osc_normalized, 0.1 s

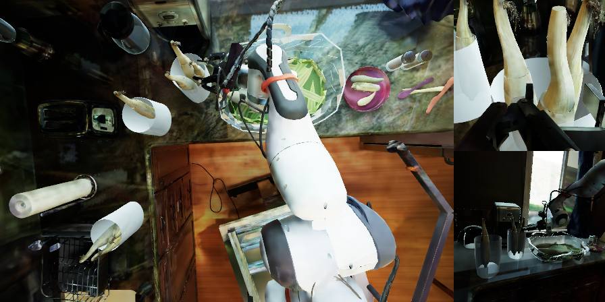R 774 120 383, 52 82 -25, 84 -54 -3, 55. Camera 490 51 1066, -4 9 -100, -31 -95 -7

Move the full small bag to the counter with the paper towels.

[-0.042, -0.061, 0.020, -0.010, -0.007, 0.002, -0.26]
